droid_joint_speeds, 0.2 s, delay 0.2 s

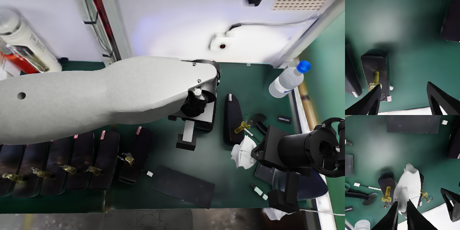R joints -45 -90 58 130 16 29 62, 382 -309 260, 9 25 -96, 31 91 26, 11. L joints 73 11 -92 -88 -19 -23 84, 498 -166 172, 1 1 -100, 20 98 2, 58. Camera 328 -104 713, 31 -3 -95, -2 -100 3

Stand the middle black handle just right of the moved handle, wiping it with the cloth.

[0.00, 0.00, 0.00, 0.00, 0.00, 0.00, 0.00, 0.92, 0.01, -0.24, 0.00, 0.39, -0.01, -0.15, -0.05, 0.34]
